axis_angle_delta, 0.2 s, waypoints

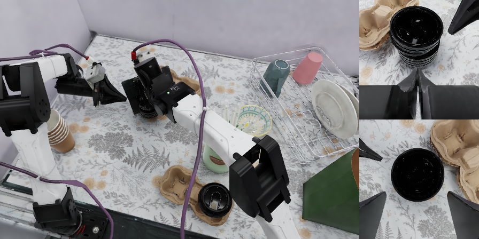R 400 181 123, 59 50 -63, 65 -76 0, 92. L 401 282 85, 26 -94 -22, -97 -26 -2, 0. Camera -31 -23 750, 51 13 -85, 24 -97 0

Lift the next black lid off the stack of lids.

right position: 0.2 0.2 -0.9; rotation: -0.57 -0.82 -0.01 3.3; gripper: 9.2
left position: 0.0 0.0 0.0; rotation: 0.43 -0.86 0.28 0.1
